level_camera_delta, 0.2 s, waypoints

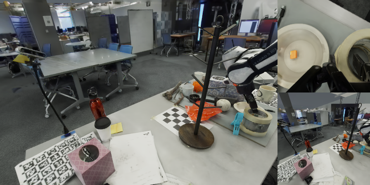R 584 437 600, 47 86 -18, -37 1 -93, 37. Camera 542, -3 46 89, 100 6 0

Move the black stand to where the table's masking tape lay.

R490430500499500500518
